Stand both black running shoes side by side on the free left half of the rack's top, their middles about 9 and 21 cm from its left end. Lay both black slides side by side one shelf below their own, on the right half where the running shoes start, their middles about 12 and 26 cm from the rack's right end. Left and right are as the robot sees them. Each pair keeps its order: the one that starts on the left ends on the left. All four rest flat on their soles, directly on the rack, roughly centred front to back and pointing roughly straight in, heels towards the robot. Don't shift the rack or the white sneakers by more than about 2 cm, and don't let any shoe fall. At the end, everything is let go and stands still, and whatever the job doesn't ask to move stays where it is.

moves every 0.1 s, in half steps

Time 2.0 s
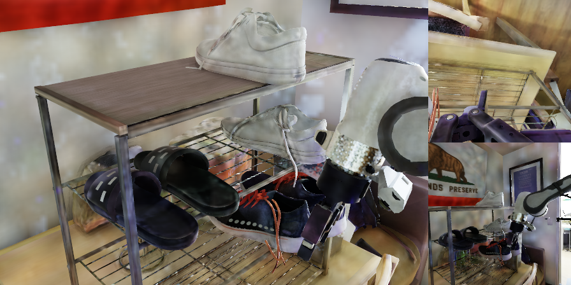C522 R539612403469595493450478416088e659516351

R499498516506502506460
R498496532509506513460
R496492564518510527460
R499488590526514538460
R505484613533516546468
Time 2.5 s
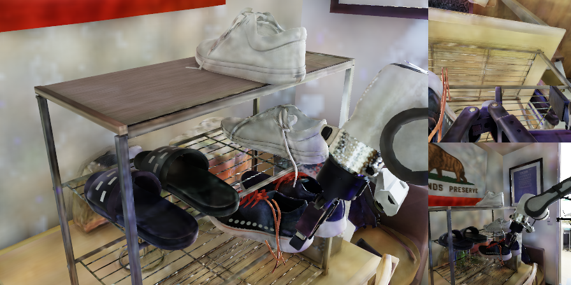C522 R536611413457590504448479418053e659516352

R511480625535518550478
R515480621533516546487
R513484613530516542500
R510490595524512533500
R505496584520510527500
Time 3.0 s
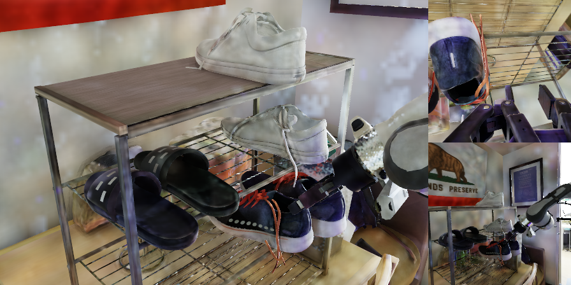C522 R538608436435571527444479420035e662517361

R504502572517508521500
R502502566513506519500
R501498556511504517500
R499492548507502516500
R496486528505500512500
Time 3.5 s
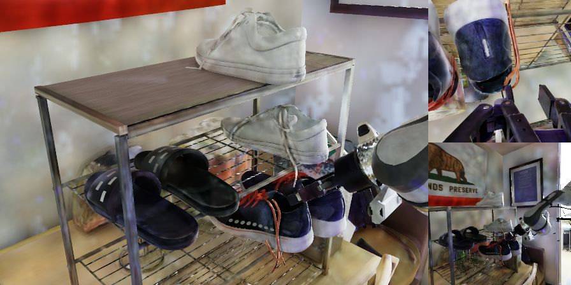C522 R539610447431563536440479422035e663519379

R495484514503498510500
R494482506504496506500
R494482504504496504500
R496484504504496504500
R496484504504496504500
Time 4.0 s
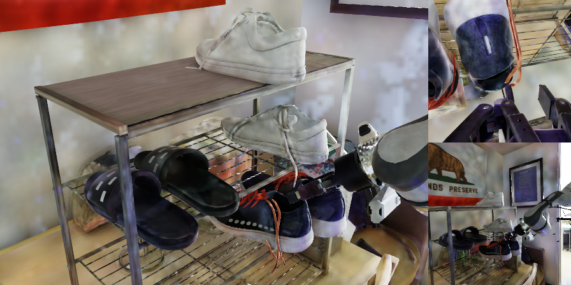C522 R539609448430561536441478423035e665521383

R496486504504496504500
R498490502
R500494502
hold
hold
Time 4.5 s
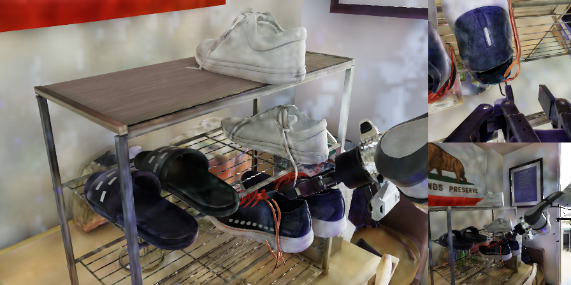C522 R539608449428559536442478421035e667522385

hold
hold
hold
hold
hold
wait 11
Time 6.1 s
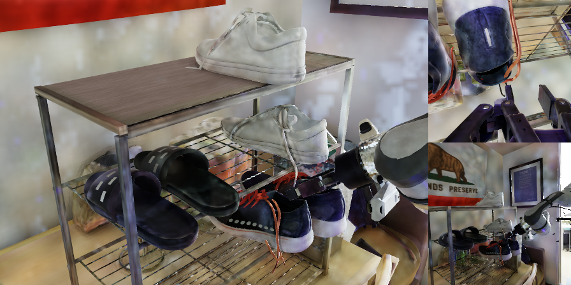C522 R539608449428560536442478421035e666522385

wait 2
R487510513
R472518526
R460528536
R449528543
R447530543
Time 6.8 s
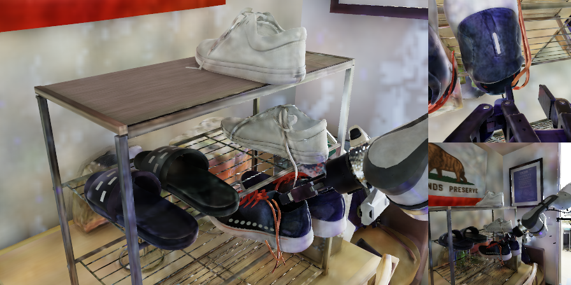C522 R536613452428560536443479421035e663524392

R447530541
R454532531
R461532524
R467530514
R471528508
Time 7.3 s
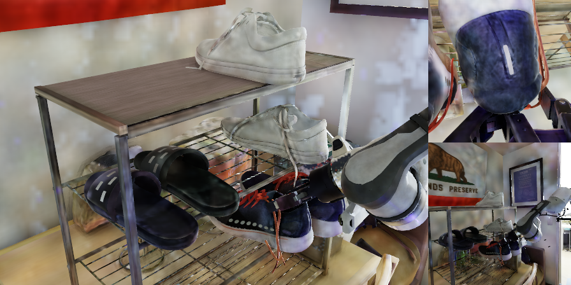C522 R529621458430560537442481421035e653527401

R476522505496500506500e484520533
R480522499494500504500e490520529
R488518497492500504500
R490514497492500504500
R492512498492500504500
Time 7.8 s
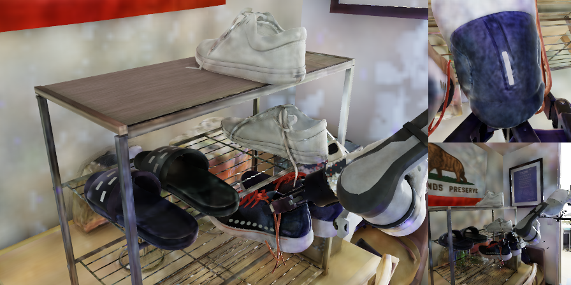C522 R527623458429560538442482420035e650529404

R492510498492500504500
R494510498492500504465
R494510498492500504465
R494510498492500502467
R494510496494500502477
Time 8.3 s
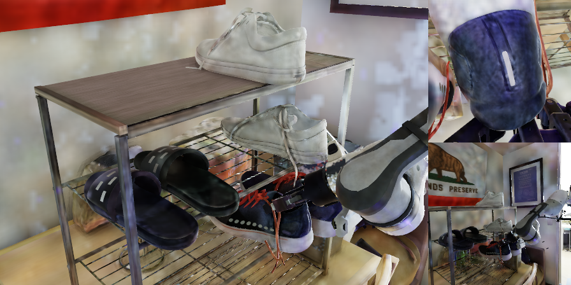C522 R527623458428559537442479421012e651530405

R496510496496498500486
R498508496498498498491
R498508496498498498492
R498508496500498498493
R498508496500498498493
R500508496
R500508496
R500508496
R500508496
R500508496
R500508496
R500498492
R499490490
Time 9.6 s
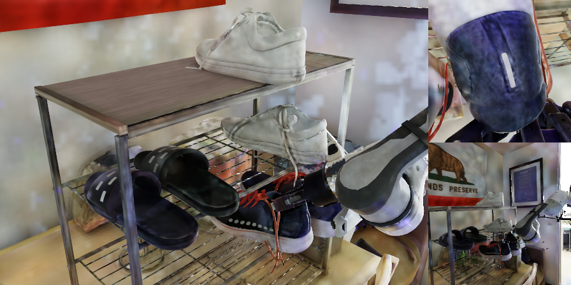C522 R526623458428559536442478422008e652530406

R499480484
R499472480
R501472482
R504472492504498496493e499470454
R508476502506498496493e497472458
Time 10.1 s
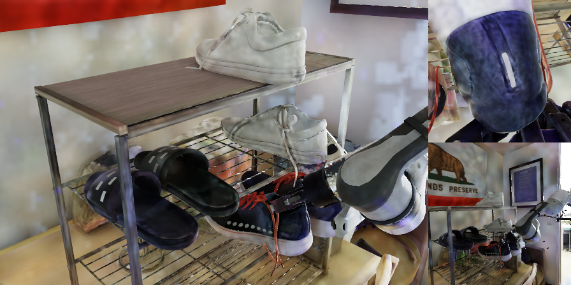C522 R525622455427560534443475422008e652530405

R508478506506500496493
R508478506506500496493
R506480504506502496493
R506482504506502496493
R504486502506502496493
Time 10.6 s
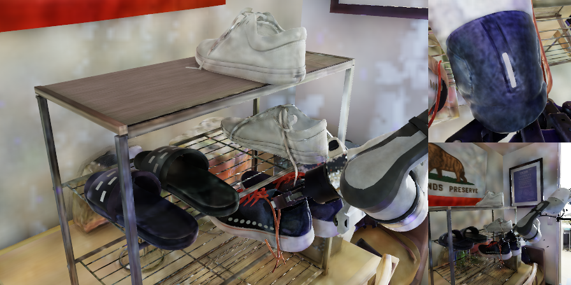C522 R526620455428560535443476421008e652527402

R502492500
hold
hold
hold
hold
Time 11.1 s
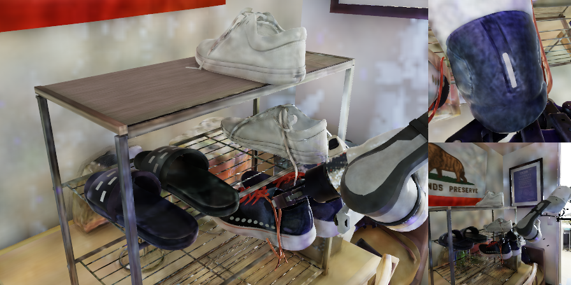C522 R527620455429561536442479421008e650525398

hold
hold
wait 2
R499494490496496504493
R499490478494492504493
R502482464492488504493
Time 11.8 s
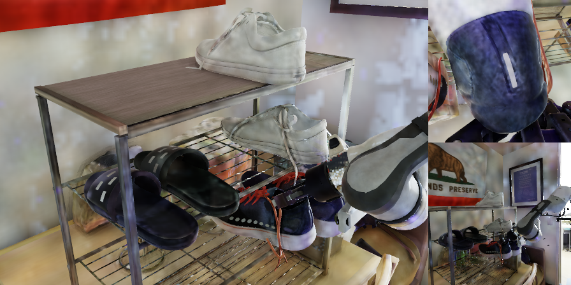C522 R526619454428561534443477421008e653525398

R505480452490486503493
R508474434486484503493
R509470420484480503493
R512460393476476501493
R518452369468472500493
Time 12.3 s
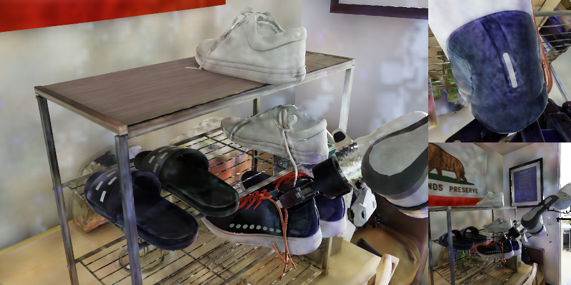C522 R527613441425563519454469417008e663524391

R525440351464474494493
R529434341460476492493
R536424340463480486493
R540420338465482484493
R543408342471486482493
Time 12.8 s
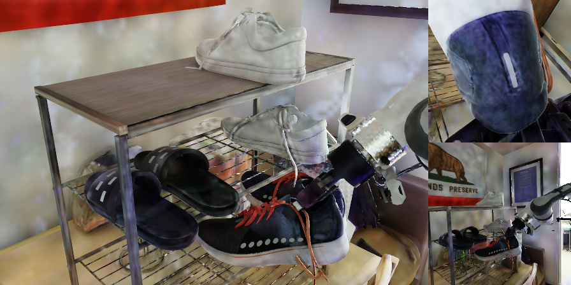C522 R530600415428569495463456418008e677522374

R547400347475490482493
R545384354481496483493
R540372362485498485493
R529358378491502489493
R519350389496504494493
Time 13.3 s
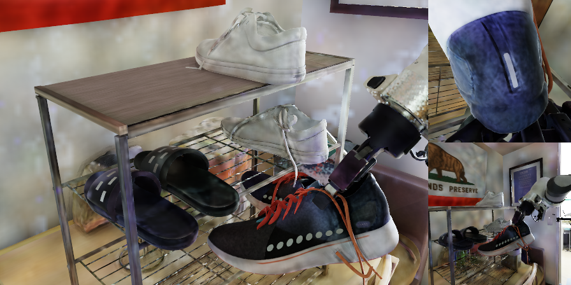C522 R537574386436575485463453420007e691528359

R504344406502508498493e515512447
R493340417506512500493e497502448
R478338435512514505493
R465338448516516507493
R446340465515518509493
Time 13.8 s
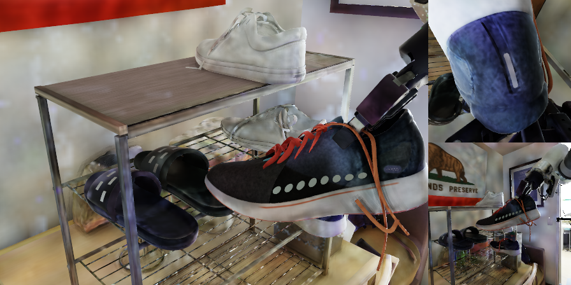C522 R536542372430572498460459418007e693530350

R429342478517518511493
R406356500517520509493
R387370515516520507493
R361394540514522505493
R340410559510522505493
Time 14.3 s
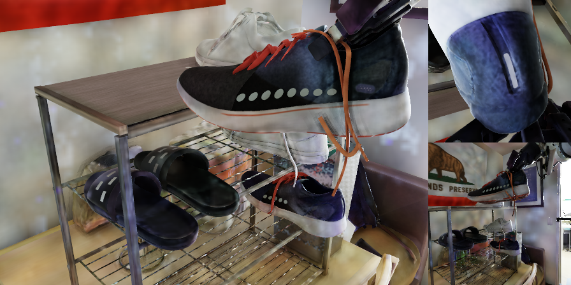C522 R523515372425564518453468418007e680524345

R321432577508524502493
R308446591506524504493
R302466602506522504493
R301480606504522504493
R307498609502520504493
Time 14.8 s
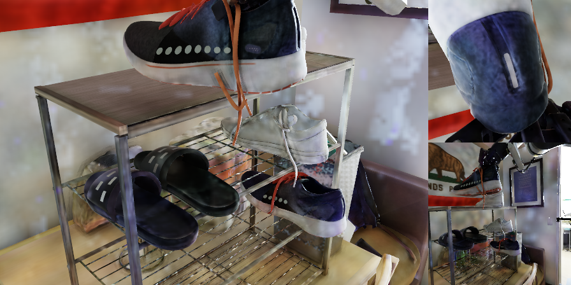C522 R499508387428560535441475423007e654516348

R313508607500518504493
R330520596498514504493
R347528587496512504493
R374536571494508502493
R394540558494506502493
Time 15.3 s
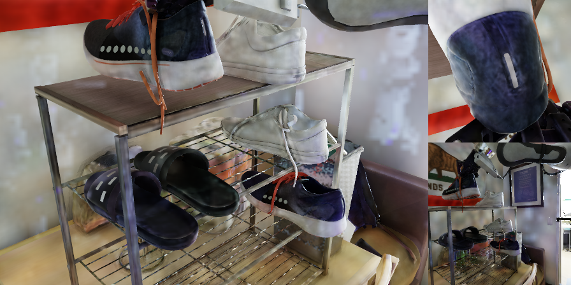C522 R471512407432558545433477429007e627518362

R415542545492504500493
R430544534494502500493
R440544524494500500493
R447546519
R453542511
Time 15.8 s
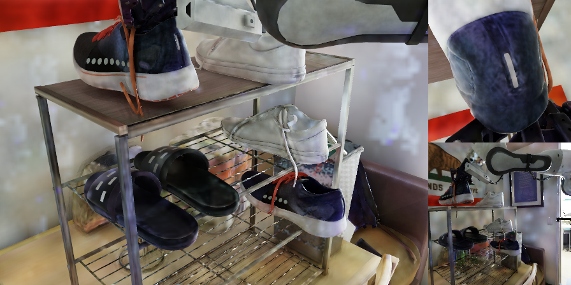C522 R463519414434559546431477431007e618521368

R457540509
R464530506
R470522502
R474516500
R476514499
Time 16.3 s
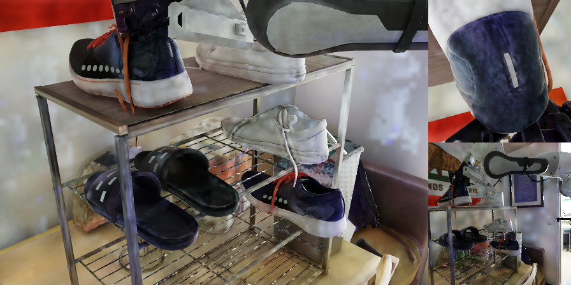C522 R461521415434559546432477431007e616522369

R478516499
R480516497
R484512497
R490506495
R494504494
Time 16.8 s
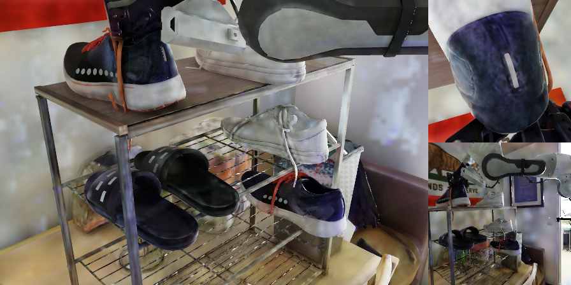C522 R458523416433559545432475431007e614523370

R498504494
R500502496
R502504498
R502502498
R502502498
R502504498498502498528
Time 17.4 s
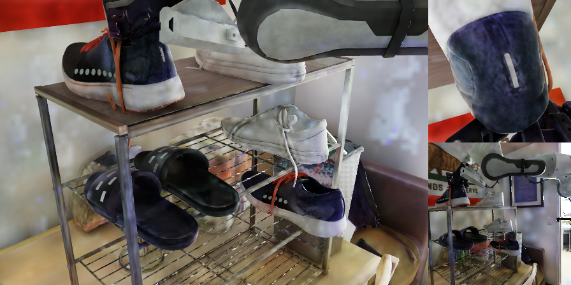C522 R458523415433559545432475431007e614523370

R502504498498502498528
R502504498498502498527
R502508500498502498518
R504512502498502498509
R506512504
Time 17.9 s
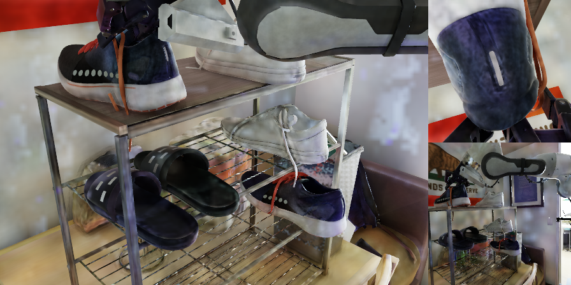C522 R457522415432558545433474431035e613523370

R506512504
R506510504
R504510502
R504508502
R504508502
R504508502
R506494500
R508480496502500498500
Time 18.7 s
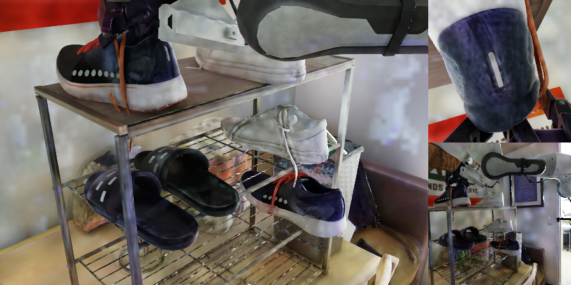C522 R458522415433559545432475431035e613523370

R510464495504498500500
R513450491
R517442491506496502500
R521436489508494502500
R529436490508492502500
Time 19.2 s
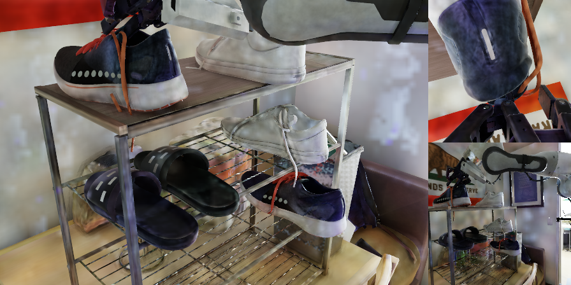C522 R460516415432558546432474432035e614523369

R537436490508492500500
R562436494508490500500
R584434497510486501500
R622452503508484500500
R652470509508484500500
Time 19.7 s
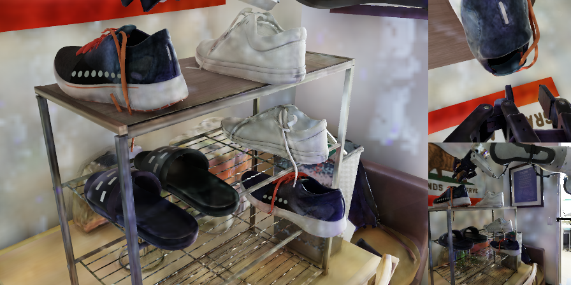C522 R469506414429557541436473428035e623520366

R675508514506484500500
R691540517504484498500
R693580518502486498500
R689608519502488498500
R673630516500490498500
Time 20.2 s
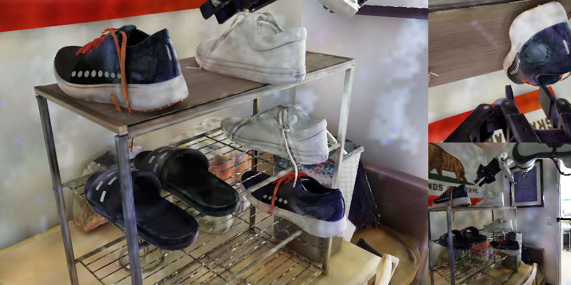C522 R499514420427560533442471424035e648516354

R659644514498490500500
R646650513498490500500
R635652516498490502500
R627650520500492502500
R621648523500492502500
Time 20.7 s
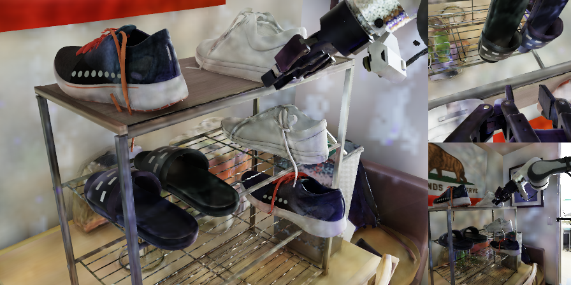C522 R520541426429565527443468425035e667518349

R614646529502494502500
R610644533502494504500
R604642540502496504500
R600640544504496504500
R593634554506498504500
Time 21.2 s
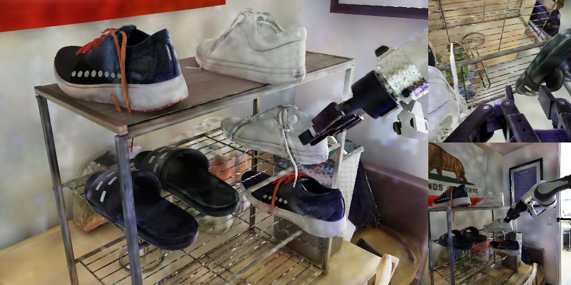C522 R542574436431568523442465427035e679522352

R589630561506498502500
R582622571508502502500e518506537
R573616581510504501500
R559600588514506499500
R547588591516506497500
